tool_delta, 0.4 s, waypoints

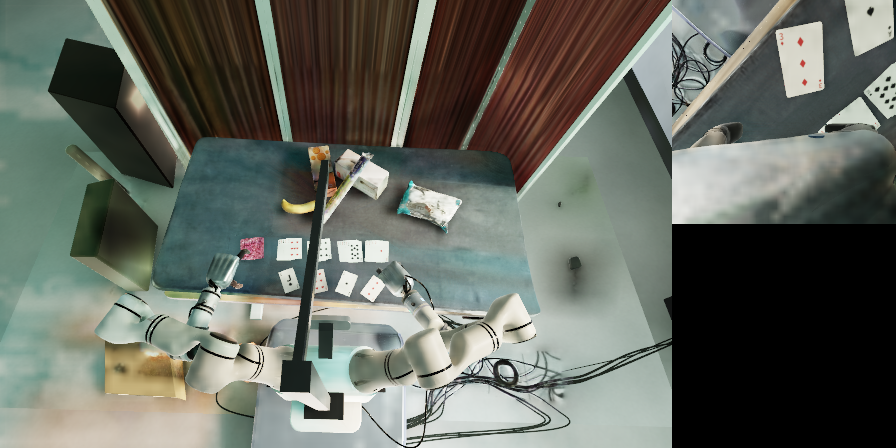R 176 1244 437, -6 98 18, -67 -17 72, 79, tips -25 77 142, -31 143 144, -31 81 87, -46 85 74, -65 86 72. L -327 1168 451, 45 85 28, 21 -41 89, 100, tips 8 67 148, 18 157 145, 23 83 92, 38 90 76, 56 92 67. Camera 1329, -1 88 47, 100 2 0

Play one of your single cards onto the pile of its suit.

R553533540518492478498
